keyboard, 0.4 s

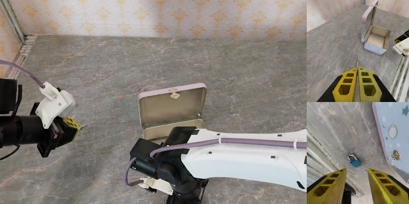R 78 648 222, 20 98 6, 34 -13 93, 43. L -187 527 344, 64 62 45, 58 0 -81, 0. Camera 697, -1 78 62, 100 2 0

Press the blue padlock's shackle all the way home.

R> d1 f8 w1 k3 q13 l5 x1 L> x1
